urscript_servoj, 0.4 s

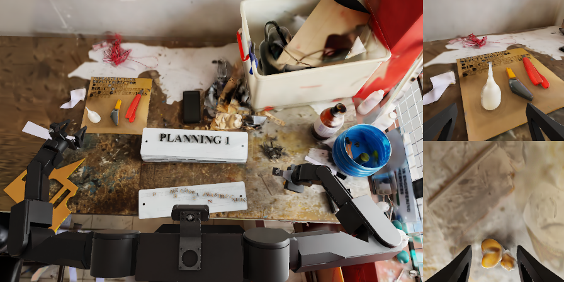R joints -25 74 48 -100 -47 49 48, 292 -370 18, 6 20 -98, 97 -23 1, 47. L joints 10 -61 -9 70 57 -34 -5, 489 496 123, 90 -35 -25, -36 -93 0, 75. Camera -7 -44 1234, 37 -1 -93, 1 -100 1
servoj([-0.4373, 1.2904, 0.8339, -1.7474, -0.8191, 0.8634, 0.8409]) # right
rq_move(136) # right
servoj([0.1789, -1.0605, -0.1643, 1.2153, 0.9921, -0.5930, -0.0895]) # left
rq_move(64) # left

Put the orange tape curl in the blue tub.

servoj([-0.4248, 1.2913, 0.8370, -1.7502, -0.8163, 0.8606, 0.8353]) # right
rq_move(132) # right
rq_move(63) # left
